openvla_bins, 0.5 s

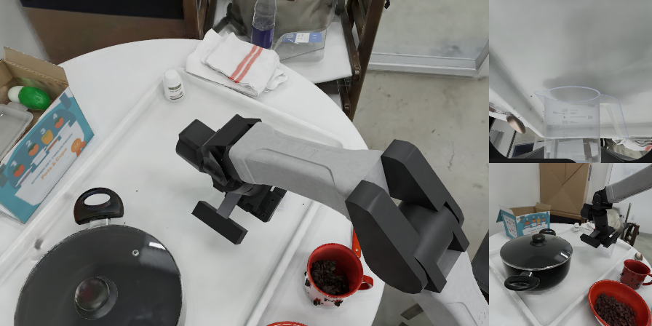R 60 -1 806, 31 13 94, -80 -50 33, 65. Camera 776, 0 -53 -85

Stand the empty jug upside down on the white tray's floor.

131 144 142 148 142 106 152
